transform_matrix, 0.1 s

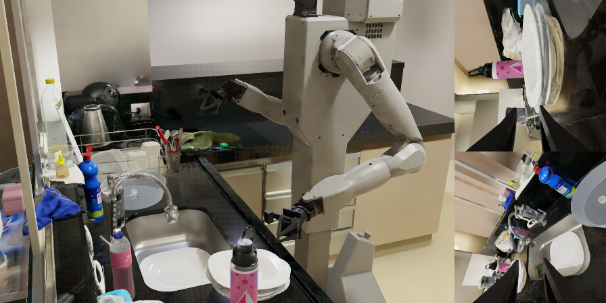R 460 -165 502, 82 52 -25, 5 -50 -86, 27. L 374 457 240, 78 61 -11, -9 -7 -99, 25. Base. Camera 947 1696 1025, -29 -89 -34, -95 31 0
right matrix: 0.573 0.050 0.818 0.460 -0.694 -0.501 0.517 -0.165 0.436 -0.864 -0.253 0.502; gripper: 0.027
left matrix: 0.613 -0.089 0.785 0.374 -0.790 -0.068 0.610 0.457 -0.001 -0.994 -0.112 0.240; gripper: 0.025
base: 0.000 0.000 0.000

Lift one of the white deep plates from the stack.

right matrix: 0.572 0.049 0.819 0.460 -0.695 -0.502 0.515 -0.165 0.436 -0.864 -0.253 0.502
left matrix: 0.612 -0.094 0.785 0.374 -0.791 -0.072 0.608 0.455 -0.001 -0.993 -0.118 0.237
